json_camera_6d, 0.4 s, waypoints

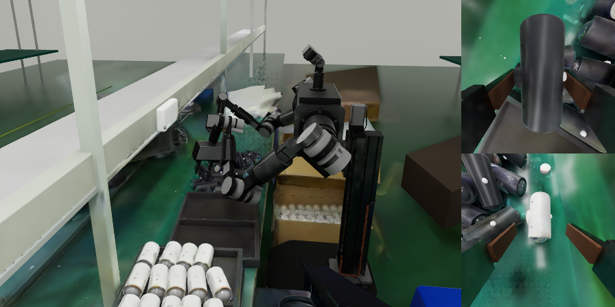R -87 -64 2363, -14 96 -26, -97 -8 21, 65. L -134 84 1948, -30 78 55, 89 2 45, 56. Camera 854, 0 -94 -34
{"right": {"position": [-0.087, -0.064, 2.363], "rotation": [-0.180, -0.285, -0.942, -0.974, -0.082, 0.211], "gripper": 0.065}, "left": {"position": [-0.134, 0.084, 1.948], "rotation": [-0.340, -0.624, 0.703, 0.893, 0.020, 0.450], "gripper": 0.056}}

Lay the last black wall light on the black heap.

{"right": {"position": [-0.087, -0.063, 2.363], "rotation": [-0.180, -0.278, -0.943, -0.974, -0.081, 0.210], "gripper": 0.065}, "left": {"position": [-0.128, 0.103, 1.960], "rotation": [-0.343, -0.624, 0.702, 0.892, 0.018, 0.452], "gripper": 0.069}}
